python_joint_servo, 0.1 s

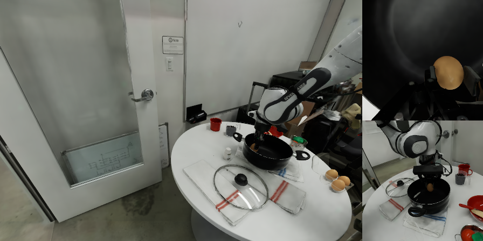R joints -8 60 1 -94 0 154 -42, 643 -67 81, -1 2 -100, -58 82 2, 38. Camera 346 692 602, 71 -52 -47, -58 -81 2
arm.servo_j([-0.135, 1.052, 0.026, -1.634, -0.001, 2.687, -0.741])
arm.gripper.move(0.038)

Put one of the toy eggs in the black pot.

arm.servo_j([-0.114, 1.088, 0.006, -1.602, -0.004, 2.695, -0.713])
arm.gripper.move(0.000)
